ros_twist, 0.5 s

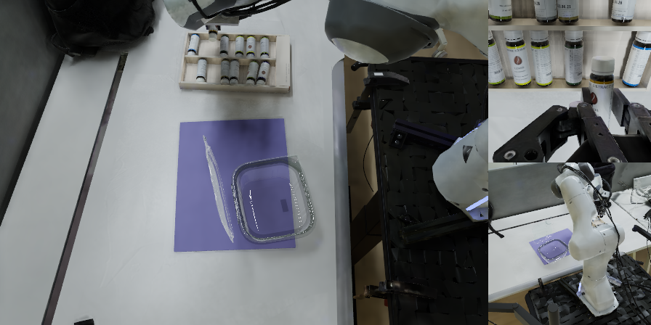R 570 -402 90, 0 -24 -97, 100 1 0, 22. Camera 436 378 842, 3 -46 -89, -100 -7 0

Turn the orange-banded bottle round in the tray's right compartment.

twist: {linear: {x: 0.000, y: 0.000, z: -0.002}, angular: {x: 0.01, y: 0.00, z: 0.00}}
gripper: {position: 0.000}
